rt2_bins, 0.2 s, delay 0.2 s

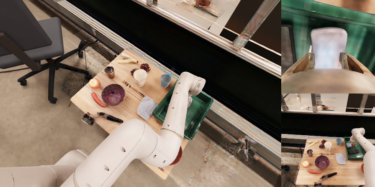R 797 -224 47, 17 4 -98, 96 23 17, 68. Camera 331 -265 876, 35 29 -89, 64 -77 0

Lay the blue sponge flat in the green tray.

0 128 128 129 128 128 128 116
